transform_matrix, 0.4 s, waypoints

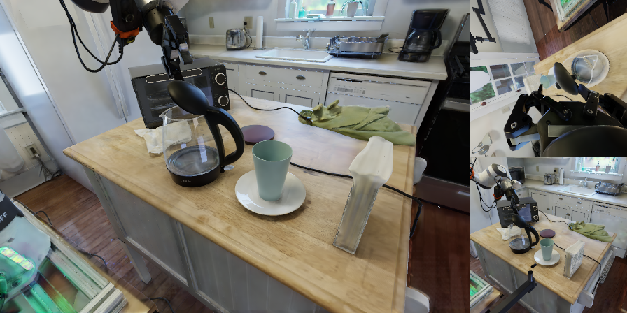R 423 -168 268, -29 -65 -70, 30 63 -71, 88. Camera 17 -559 398, 70 46 -55, 52 -85 -4
matrix: -0.908 0.303 -0.289 0.423 0.419 0.633 -0.651 -0.168 -0.014 -0.712 -0.702 0.268; gripper: 0.088

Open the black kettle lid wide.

matrix: -0.912 0.287 -0.293 0.431 0.410 0.644 -0.646 -0.198 0.003 -0.709 -0.705 0.305
